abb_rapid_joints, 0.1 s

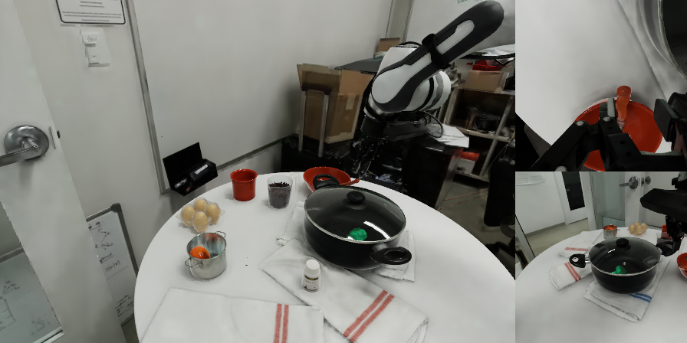R joints -28 54 3 -83 4 144 -8, 678 -311 146, 14 3 -99, 38 92 9, 38. Camera 459 503 542, 52 -72 -46, -81 -59 0
MoveAbsJ [-28.1,54.0,2.8,-83.2,4.5,144.3,-8.0], vmax, fine, tool0;
g_MoveTo 37.7;

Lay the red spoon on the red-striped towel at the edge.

MoveAbsJ [-29.5,56.0,4.1,-80.2,5.1,143.7,-10.1], vmax, fine, tool0;
g_MoveTo 37.8;
